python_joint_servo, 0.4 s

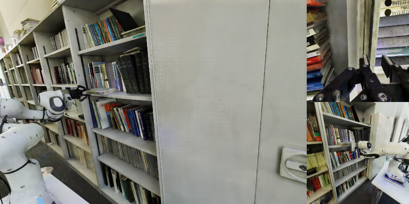R joints -54 -68 86 -140 34 195 129, 558 310 471, 100 -8 -4, 4 0 100, 29. Camera -116 -828 621, 78 58 -22, 58 -81 -9
arm.servo_j([-0.949, -1.191, 1.494, -2.447, 0.587, 3.398, 2.254])
arm.gripper.move(0.029)

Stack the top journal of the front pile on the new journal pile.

arm.servo_j([-1.057, -1.163, 1.532, -2.367, 0.568, 3.427, 2.250])
